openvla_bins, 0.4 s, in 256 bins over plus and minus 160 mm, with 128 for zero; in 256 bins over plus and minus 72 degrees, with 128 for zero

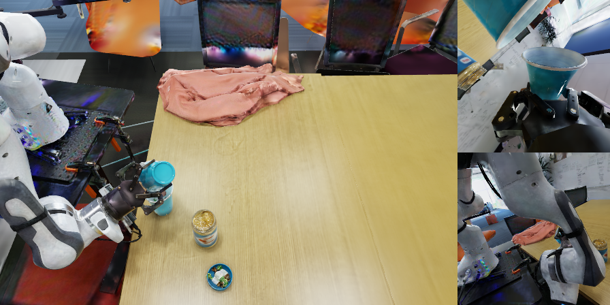R -180 55 857, 81 -57 16, -56 -82 -13, 73. Camera 936, 0 -63 -78

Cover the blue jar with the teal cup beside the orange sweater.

159 137 107 113 140 123 214
